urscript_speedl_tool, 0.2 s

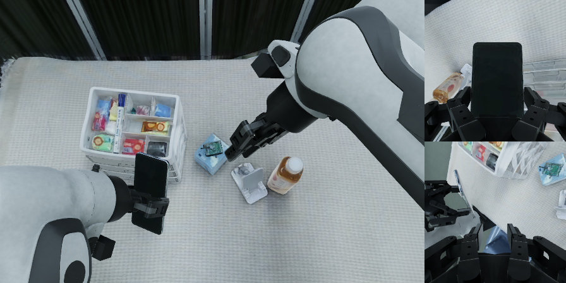R 58 519 184, -54 80 -27, 71 60 36, 35. L -123 613 119, 34 92 21, -90 25 36, 74. Camera 884, 1 93 36, 100 -1 0

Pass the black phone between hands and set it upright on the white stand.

speedl(in_tool([0.004, 0.000, 0.000, 0.00, -0.01, -0.01]), a=5) # right
rq_move(150) # right
speedl(in_tool([-0.074, -0.086, 0.055, 0.08, -0.13, 0.96]), a=5) # left
rq_move(154) # left
